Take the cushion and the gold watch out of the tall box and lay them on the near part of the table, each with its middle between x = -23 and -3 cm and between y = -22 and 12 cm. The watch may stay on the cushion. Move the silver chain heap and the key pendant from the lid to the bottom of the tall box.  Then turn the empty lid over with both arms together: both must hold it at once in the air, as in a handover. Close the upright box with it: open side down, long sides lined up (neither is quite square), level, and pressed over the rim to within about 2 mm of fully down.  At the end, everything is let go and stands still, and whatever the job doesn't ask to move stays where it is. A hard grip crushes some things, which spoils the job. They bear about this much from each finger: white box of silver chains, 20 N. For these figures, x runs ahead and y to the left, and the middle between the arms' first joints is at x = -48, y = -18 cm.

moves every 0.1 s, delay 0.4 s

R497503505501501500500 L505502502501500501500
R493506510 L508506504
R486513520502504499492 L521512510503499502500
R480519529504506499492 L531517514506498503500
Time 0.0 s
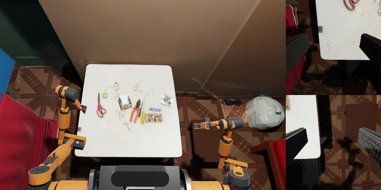C565 R605806338499597524600501498072e625787277 L405799357501600501600499501073e401774306

R474522536505507499486 L538521516507498504500
R472524539505508499492 L541522518507498505500
R471525541505508499489 L542522518506498505500
R471525541505507499493 L542522518506498505500
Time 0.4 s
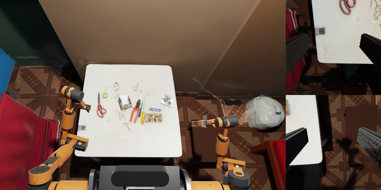C565 R600811346502596527600500492065e620788278 L414803362498600507600502502073e407775305

R471524540505507499488 L542523518507498505500
R471524540505508499492 L543523518507498505500
R471525541505508498488 L543522519507498505500e514499500
R470524541505507498493 L542522519507499504500e511496504
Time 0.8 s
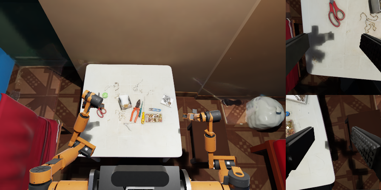C565 R588822363507594534598499480051e609789280 L432811370491598516600508506073e417778302

R471524540505507499489 L541522519507499505500
R472524539505507499493 L542522519507498505500
R478525534504505499491 L541522519507499504500e519489509
R483525530503503499500 L539522518507499504500e517485513
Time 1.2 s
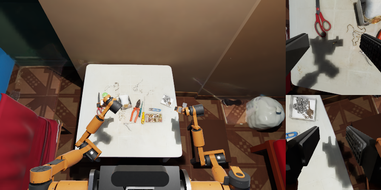C565 R579831378513591538595499469039e598789284 L449819377485596525599513510073e425778301

R492523521 L528524517505499504500
R497521515501501500500 L520525517504499503500
R500516509 L507526514
R500509505 L500525511e497492510
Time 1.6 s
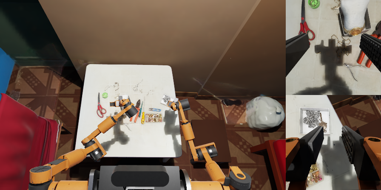C565 R569844395519588543591500459026e588785291 L470829386478591535597518515073e435774304

R499504502 L496519507e493493511
R499501500 L495512505
L497507502
R498501499 L497504500
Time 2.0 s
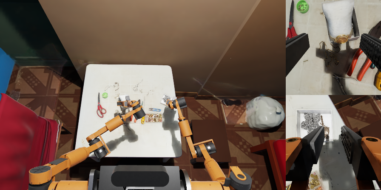C565 R569850400520588543591500458026e586783294 L475839392476589539597519517073e440769307

R498501499 L497503500
R498500499 L497503500
L497503499
L498502499
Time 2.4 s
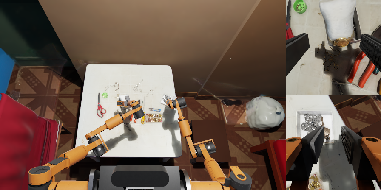C565 R569850400520588543591500458026e586783294 L475841394475589539597520516073e439768309

hold
hold
hold
R501505503 L500504503
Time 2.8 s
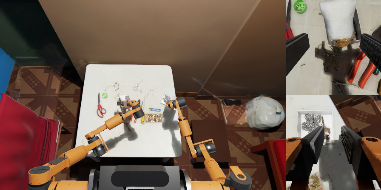C565 R569850400520588543591500458026e586783294 L474842394475589539597520516073e439768309

R503510506 L500508505
R506519510 L500516509
R508525515 L502522512500499500500
R508526515 L501523512
R506525514 L501521512
R505522512 L500518509
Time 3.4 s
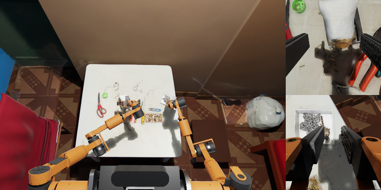C565 R570854401520588543591500459026e586782295 L474845395475589539597520516073e440767310

R504518511 L500514508
R502511507 L500509505e509481511
R501505504 L500504503e505485509
R500503502500500500479 L499502502
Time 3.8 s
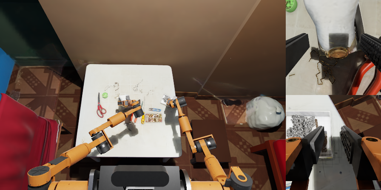C565 R573866408520588543591500458026e585778301 L474856400474589538596520517073e446760313

R500501500500500500479
R500500500500500500488
hold
hold
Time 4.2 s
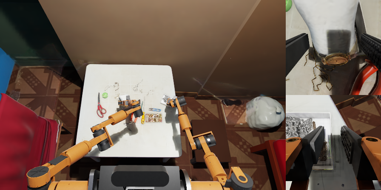C565 R574869410520588543591500458017e585776304 L475858402475589538596520517073e448755316

hold
hold
hold
hold
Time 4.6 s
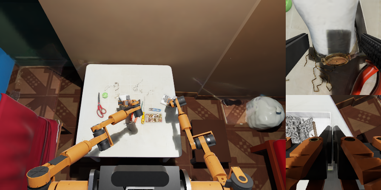C565 R574869410520588543591500458002e584776304 L475858402475589538596520517073e448755316

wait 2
L500500500500499500495
L500500500500499500495
L500499500500500500495
L500500500500500500490
L499500500500500500490
L500500500500500500490
L500501500500500500490e503497500
L500500500500500500490
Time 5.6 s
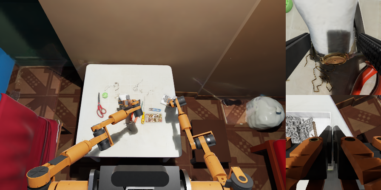C565 R574869410520588543591500458002e584776304 L474858402474589539596520518067e449754316

L499500500500500500490
L499500500500500500490
L500500499500500500495
L500500499499500500495
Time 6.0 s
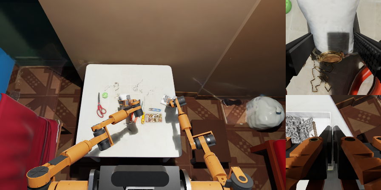C565 R574869410520588543591500458002e584776304 L476857403475589539596519518055e449754316

L499500499499500501495e504497500
L500500500500500500505
hold
hold
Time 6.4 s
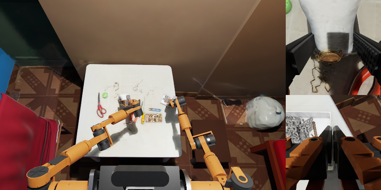C565 R574869410520588543591500458002e584776304 L475857403475589539596519518054e448754316

hold
hold
R500498500 L500497500
R500495500 L500493500
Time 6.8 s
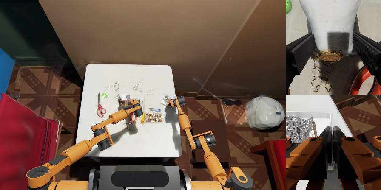C565 R574869410520588543591500458002e584776304 L475857403475589539596519518054e448754317

R500491500 L499486499
R500488500 L499480500500500501505
R499484498 L500473501500500500505e492509496
R497480495 L500469501500500500505e492509496
R496478493 L500469500
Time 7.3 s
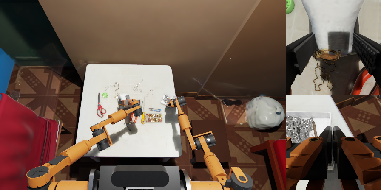C565 R574868409520588543591500458002e585776303 L474856402474589538596520518052e447755317

R496478491 L501468500500500500505
R500500500 L500500500
R500500500 L500500500500500500505
R499494498 L501493499500500500505
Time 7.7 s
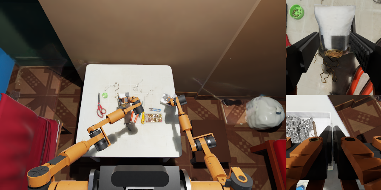C565 R572859408520588543591500459002e586778301 L474843402474589538596521518044e442759316

R499496500 L502494501
L501499501500500500505
L501500501500500500505
L500499501
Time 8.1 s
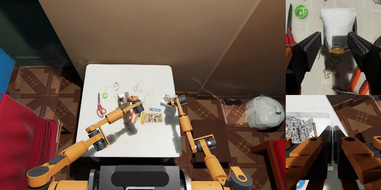C565 R572856407520588543591500459002e586779300 L475839402475589538596520518039e441759316

L501499500500500500505
hold
L500499501500500500505
L500500500500500500505
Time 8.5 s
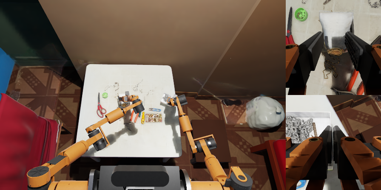C565 R572857407520588543591500458002e586779300 L474840401474589538596520518032e441759316

L500500500
L500500500500500500505
L500500500500500500505
hold
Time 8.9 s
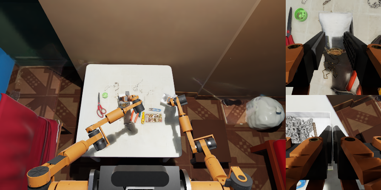C565 R572857407520588543591500458002e586779300 L474840402474589538596520518026e441759316

L500500500500500500505
hold
L500500500500500500505
L500500500500500500505
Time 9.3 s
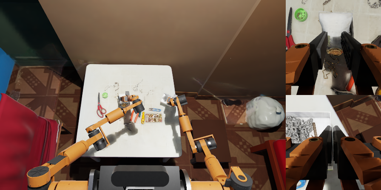C565 R572857407520588543591500458002e586779300 L474840402474589538596520518020e441759316

hold
L500500500500500500505
L500500500500500500505
hold
